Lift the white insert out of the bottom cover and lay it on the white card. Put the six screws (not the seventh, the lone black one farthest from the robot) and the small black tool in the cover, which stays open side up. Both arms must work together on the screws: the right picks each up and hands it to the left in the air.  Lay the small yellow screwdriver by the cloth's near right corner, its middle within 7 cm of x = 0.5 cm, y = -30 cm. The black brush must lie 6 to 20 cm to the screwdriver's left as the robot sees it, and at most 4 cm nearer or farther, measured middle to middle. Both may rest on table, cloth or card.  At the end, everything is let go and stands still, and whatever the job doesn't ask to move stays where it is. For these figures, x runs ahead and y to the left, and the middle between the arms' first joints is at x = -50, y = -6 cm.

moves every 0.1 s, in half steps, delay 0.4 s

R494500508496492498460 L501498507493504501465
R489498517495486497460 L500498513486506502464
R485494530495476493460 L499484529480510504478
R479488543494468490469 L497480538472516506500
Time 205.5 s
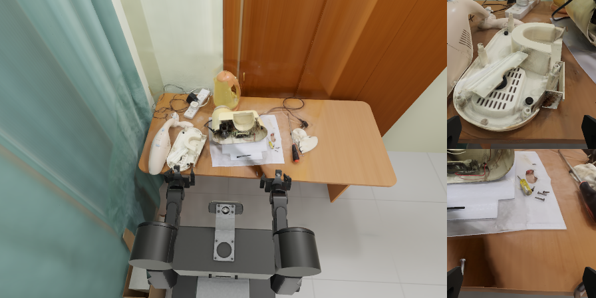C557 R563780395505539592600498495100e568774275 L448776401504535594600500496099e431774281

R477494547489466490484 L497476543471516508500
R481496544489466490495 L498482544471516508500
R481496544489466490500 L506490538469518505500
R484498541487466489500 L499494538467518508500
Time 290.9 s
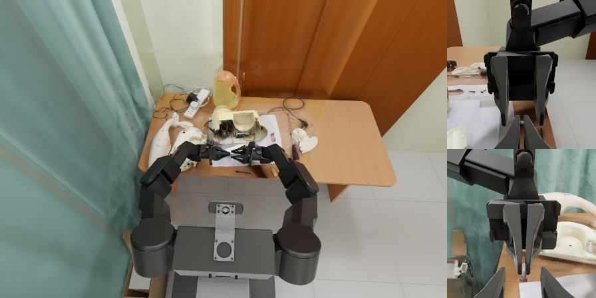C557 R509764415400500504504500600029e586729355 L508764415600499496496500400003e424729363

R543500499 L459500502
R567508509495508491500 L438504507499498511500
R575512519493516483500 L421506515500494522500
R565506521495516488500 L429494516502494519500
R563510522494520486500 L448482515502496519500
R560516527489524481500 L463480517503496526500
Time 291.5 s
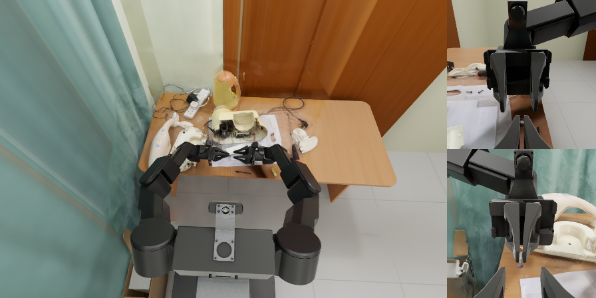C557 R514764414400501504504500600029e588729354 L506765414600500494494500400003e423729363

R548512515494516490500 L472474515505496516500
R548522510490516488500 L468474515504496515500
R552528517487522480500 L464484514502496523500
R543520512493518488500 L471480513504496515500
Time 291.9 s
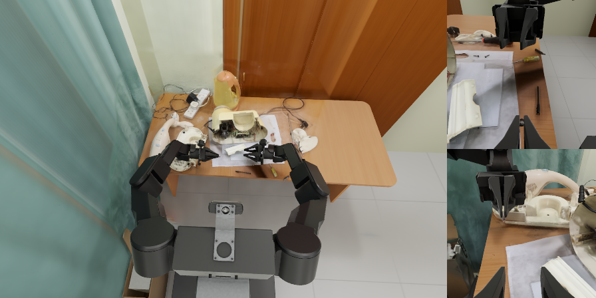C557 R527766420403516516517504598029e595727351 L493770416598520497498496400003e415726361

R551520510493518488500 L468478515504496515500
R549524518489520481500 L464486514501496525500
R536514509494514490500 L471482513503498517500
R546514511493516488500 L467484513505498518500
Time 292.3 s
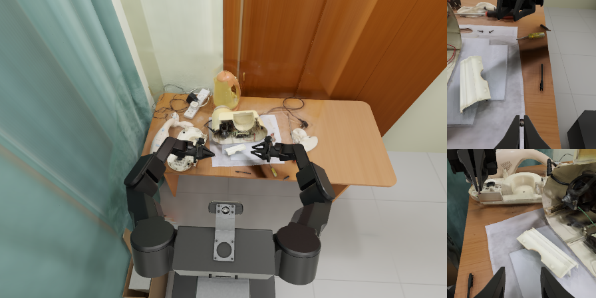C557 R538769424408528528531507595029e600727347 L487770417593536500501496400003e410724360

R552522517489522481500 L464496509502496528500
R538516510495514488500 L472490506502498519500
R540516509493514488500 L471484508502498519500e482466505
R552526517489522481500 L466492510500496527500
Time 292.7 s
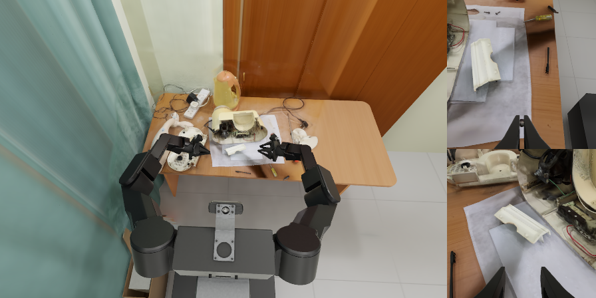C557 R547772428416541537543507590029e604727344 L482769420587550502504496400003e407720360

R539512512494516490500 L471492506503500521500
R542512510493516488500 L471488508503498517500
R553520519489520481500 L465496507500496527500
R538510514495514488500 L474490507502498519500
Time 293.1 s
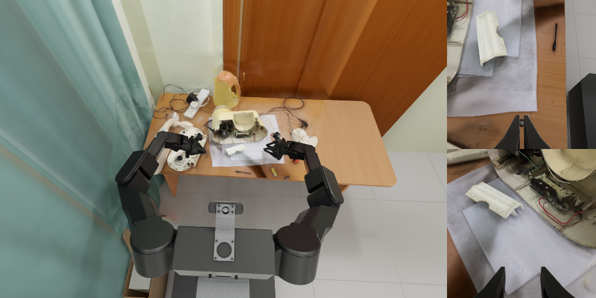C557 R557775432428554544555506583029e606726343 L476770421576564504508496400003e405716360

R539518515495514488500 L471486508503498517500
R546524520494516486500 L470492507500498522500
R546526520494516486500 L470492507499498520500
R521528512496510494500 L471492510501498512500
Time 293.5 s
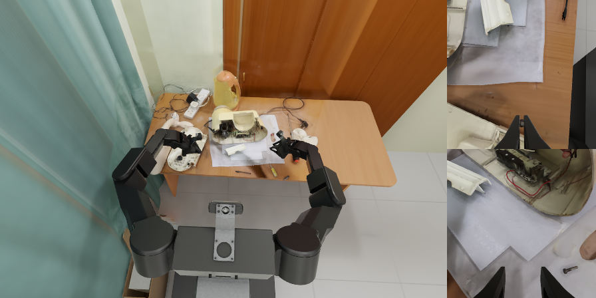C557 R565779435440564549565503576029e608725342 L470771423564577505511497401003e403712361

R498530504 L468498506502498505500
R488530501 L464502505502498505500
R488526501 L462504506501496507500
R490520502 L468502506500496504500
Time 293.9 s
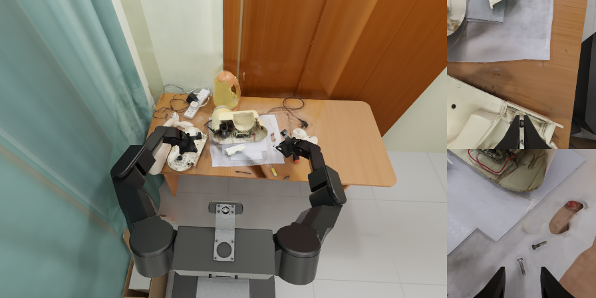C557 R575783438451570552573500568029e607724343 L465772424553585505512499401003e403709362

R489516504 L475500506
R488512505 L474498507501496503500
R487514505 L474498507502496505500
R487514503 L472498506
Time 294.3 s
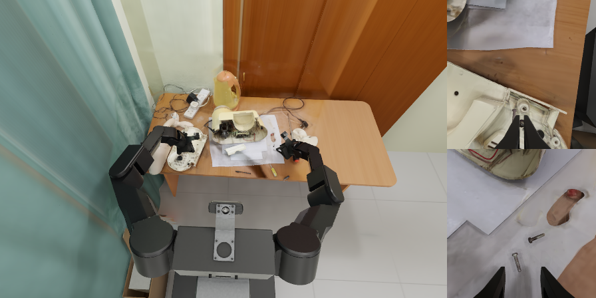C557 R576788438452571553574500567029e606725344 L461773424550587506512499401003e402708362

R488510501 L479496505
R487504503 L483494507
R487502503 L488494505
R487502503 L488492505
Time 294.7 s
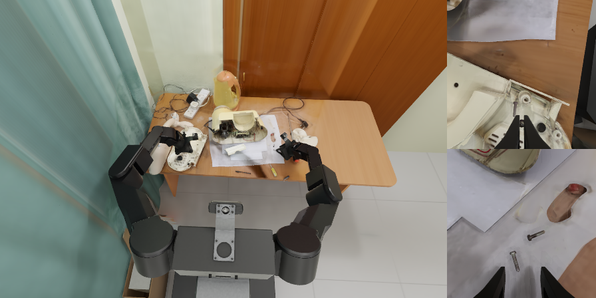C557 R576790439452570553574500567029e605725345 L458774424548588506513500401003e402708361

R485500504 L488492505
R485500504 L488492505
R487500503 L491494505
R495500502 L495498502
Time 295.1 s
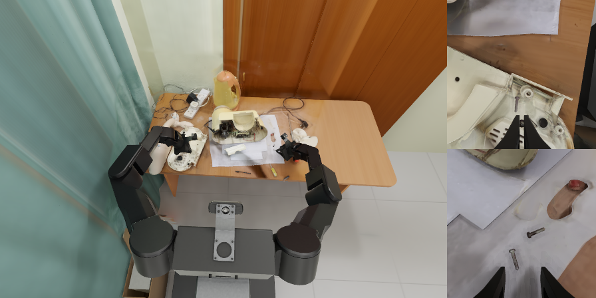C557 R577791438453571553574500567029e604725345 L457774425547588506513500401003e401708361

hold
hold
hold
hold
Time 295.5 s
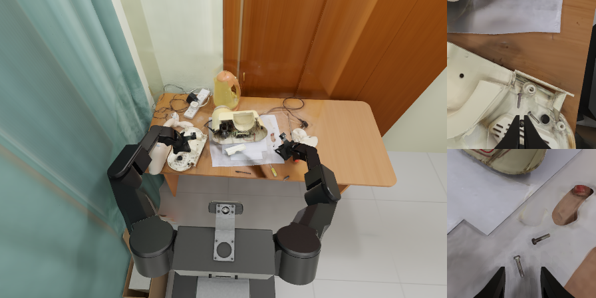C557 R575791439452570552574500568029e603725346 L456774425547588507514500401003e401707361

R495504502 L500512500
R488508505 L500526500
R487512505 L502542496
R490514502 L510550494
R500514500 L517552488
R502512501 L526538488496504498500
R502504501 L527530491
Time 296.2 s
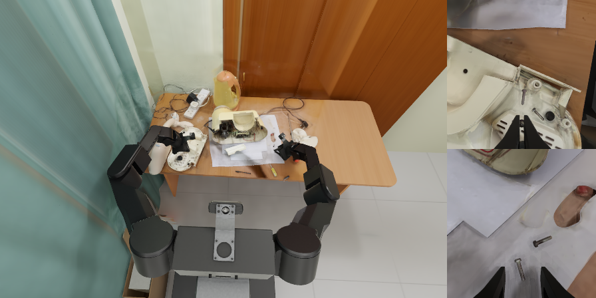C557 R573792439452570552573500568029e602725347 L454775427546588509515502401003e401708361

L521530493
L522532491
L524534487494502499500
L524532487
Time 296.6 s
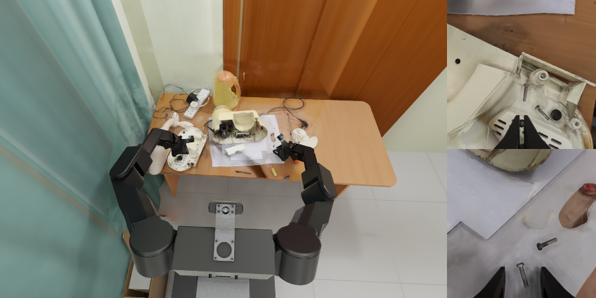C557 R573794440452571552574500568029e601725348 L452781427546588509515502401003e402710361

L523530489
L521530488
L521524488
L523518489
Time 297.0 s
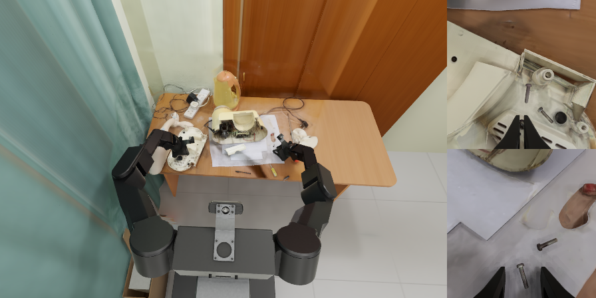C557 R573794440452571552574500568029e600725348 L452784427546588509516502401003e404710362

L523516489
L523514489
L525514490
L525514490
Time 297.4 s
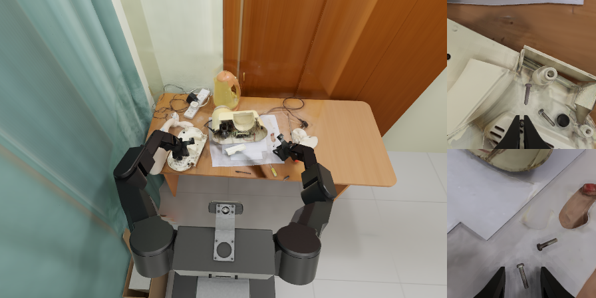C557 R573794440452571552574500568029e600725348 L452786427546588509516501401003e405711362

L520512492
L507506495
hold
hold
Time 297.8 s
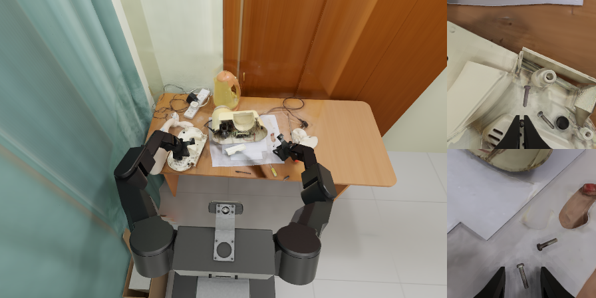C557 R573794440452571552574500568029e600725348 L453787426546588508515501401003e405712363

hold
R501500498 L500500500500500500506
R504500497
R503508499
R504518500
R504520497497500496495 L500500500500500500519
R499514497496500496495 L500500500500500500519
R497512496497500496493 L500500500500500500513
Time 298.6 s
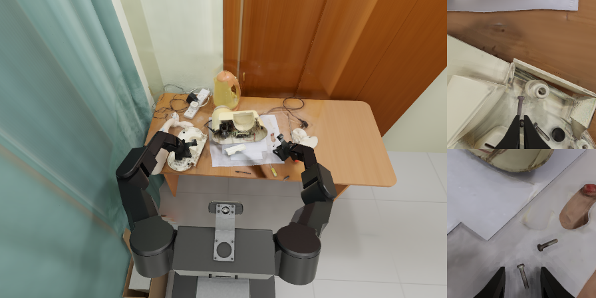C557 R572794440452570552573500568029e600725348 L455788426547588507514500401003e407713363

R497512496497500496493
R497510496497500496493
R497508496498500499493
R499508497498500499493
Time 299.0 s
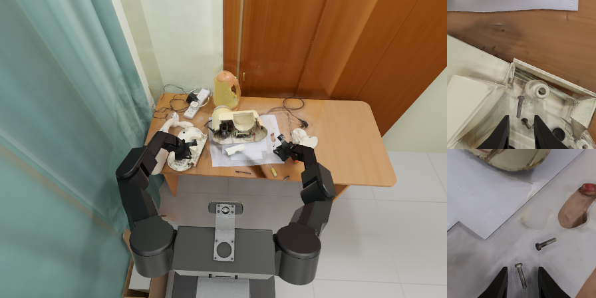C557 R573794440451569553573500568024e600725349 L455788426547588507514500401020e407713363

R499508497498500499494
R501508498498500499495
R502508496498500499495
R504508497498502499495
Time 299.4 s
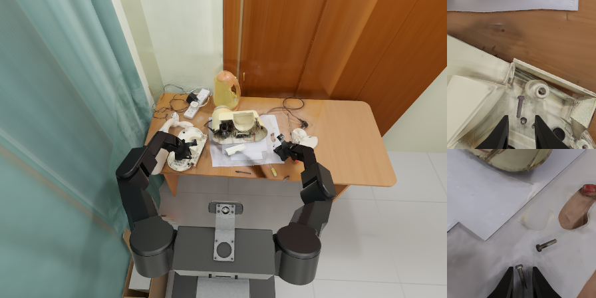C557 R573794440451570553573500568014e600725349 L455788426547588507514500401021e407713363

R506508496499502497495
R504508496
R504508496
R504508493497500501506
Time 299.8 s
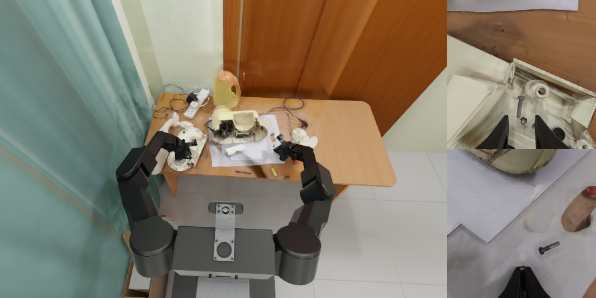C557 R572794440451569552573500568005e599725349 L455788426547588507514500401021e407713363

R504502493 L500484500500500500495
R504496496 L500468500500500500495
R502478496 L505438503502502496493
R502460496 L495416506504500497493
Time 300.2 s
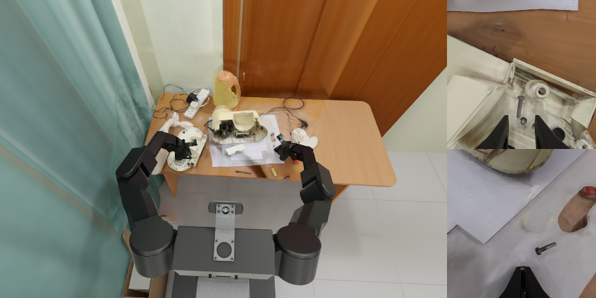C557 R572794441452570553574499568004e599725349 L455788426547588507514500401021e406713363

R494434495506496505500 L500400513509500491494
R478406500511492510500 L513396513510502485495
R449414495514484516500 L532428503507504477524
R433438487516478521500 L536454500507504472527
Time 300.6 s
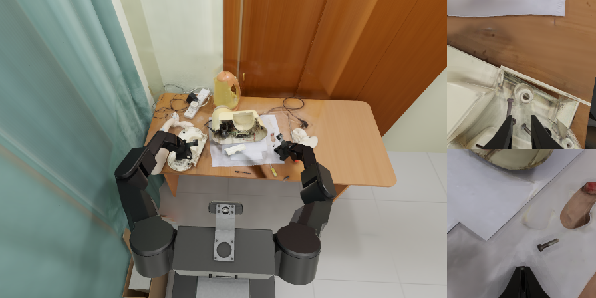C557 R573794439453573550574501567004e601725348 L456785423545589503513497401013e405712362

R445466484511482519500 L522474500503502479518
R450472484511484519500 L520488496503502481500
R436464484513480524500 L529492494503502477500
R448470488509484518500 L524492496501502480500
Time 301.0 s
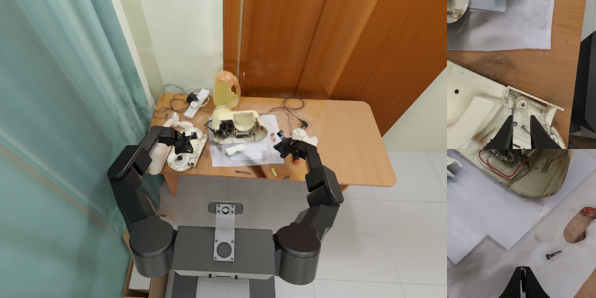C557 R568783437446568550569502572004e606726343 L461770424556583505512498401021e401708361

R444472488509484518500 L527492495502502479500
R427466482514480522500 L541486498503504472500
R440474486510484516500 L534492499501502480500
R437476482511482519500 L536494500501502480500
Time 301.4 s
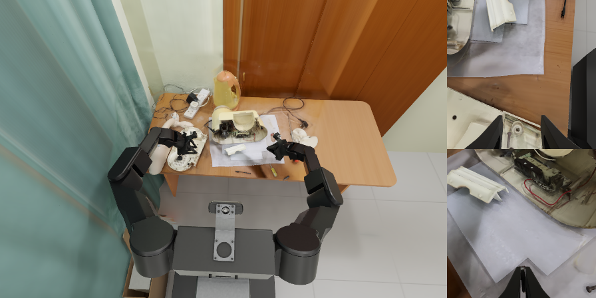C557 R558780433432558546559506580004e606727342 L465769422567574505510498400031e400711360

R431468482514478522500 L538488499503502472500
R444476486507484517500 L530492502501500480500
R443478485507482517500 L533496496501502480500
R438470481512478521500 L538488499503504472500
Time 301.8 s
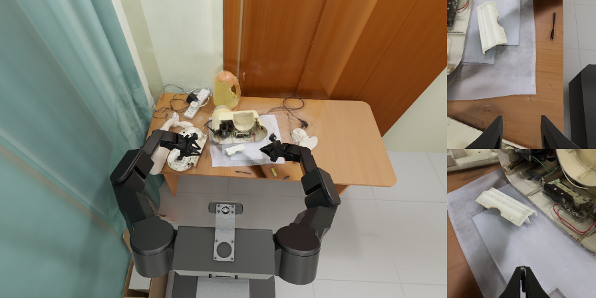C557 R548776429421546541550508586004e604729343 L471768421577563503506498400031e402714359

R449478490508486515500e476510513 L531492500501502480500
R444472492508484515500e472508515 L534496499499500479500
R438458490513482524500 L537488498501502471500
R452468494509488518500 L530494499501502480500
